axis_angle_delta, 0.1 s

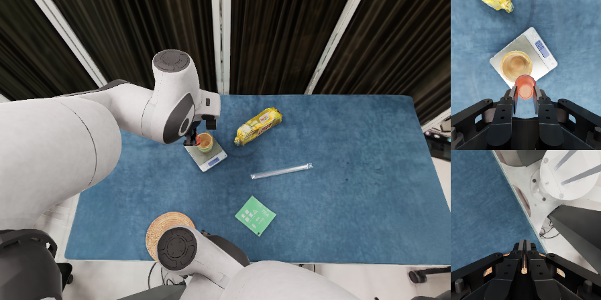R 198 56 53, 0 0 -100, -88 48 0, 1. L 530 75 133, 1 0 -100, -100 1 -1, 21. Camera 174 -29 843, 40 1 -92, 0 -100 -1

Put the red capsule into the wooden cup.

right position: 0.0 0.0 0.0; gripper: 0.0
left position: 0.8 -1.4 -0.7; rotation: 0.31 0.93 0.20 1.0; gripper: 0.0
